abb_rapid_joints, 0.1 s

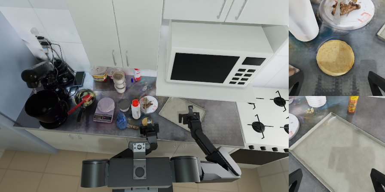R joints -5 53 19 -117 -48 -27 48, 424 -336 165, 77 6 -64, 8 -100 0, 100. L joints 15 8 -62 85 -13 68 -65, 389 -59 59, 75 9 -65, 11 -99 -1, 94. Camera -117 -19 1274, 54 -1 -84, -3 -100 0
T_ROB_R: MoveAbsJ [-5.2,52.8,18.6,-116.5,-48.0,-27.0,47.6], vmax, fine, tool0;
T_ROB_R: g_MoveTo 99.5;
T_ROB_L: MoveAbsJ [14.9,7.9,-61.7,84.7,-13.0,67.9,-64.7], vmax, fine, tool0;
T_ROB_L: g_MoveTo 94.4;

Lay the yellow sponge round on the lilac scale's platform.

T_ROB_R: g_MoveTo 100.0;
T_ROB_L: MoveAbsJ [15.3,8.0,-61.0,83.7,-10.0,67.6,-60.8], vmax, fine, tool0;
T_ROB_L: g_MoveTo 93.7;
